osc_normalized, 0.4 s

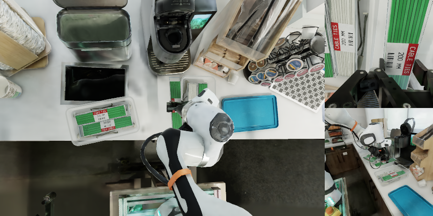R 513 16 113, 27 9 -96, -4 100 9, 48. Camera 447 205 891, 6 -16 -98, -2 -99 16

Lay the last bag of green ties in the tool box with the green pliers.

[-0.032, -0.342, -0.009, 0.066, 0.002, -0.091, 0.81]
